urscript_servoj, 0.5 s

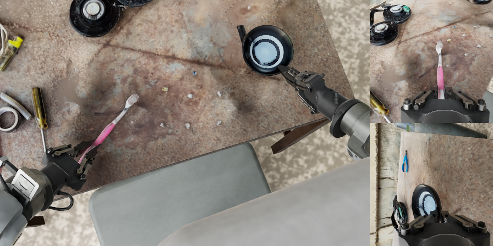R joints 55 -53 -130 126 125 -6 10, 321 -286 47, 79 27 -55, -53 -15 -84, 7. L joints 64 -19 9 -126 -36 29 10, 308 120 39, 37 -57 -73, -86 -51 -3, 13. Camera 123 -1 1009, 17 -6 -98, -35 -94 0
servoj([0.9631, -0.9235, -2.2668, 2.2040, 2.1821, -0.1101, 0.1697]) # right
rq_move(236) # right
servoj([1.1127, -0.3317, 0.1504, -2.1949, -0.6229, 0.5085, 0.1681]) # left
rq_move(217) # left

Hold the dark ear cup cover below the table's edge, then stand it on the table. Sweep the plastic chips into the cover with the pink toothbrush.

servoj([0.9097, -0.9239, -2.2935, 2.2252, 2.1136, -0.1406, 0.1173]) # right
rq_move(255) # right
servoj([0.9088, -0.4090, 0.2875, -2.1515, -0.2814, 0.5051, 0.4620]) # left
rq_move(255) # left
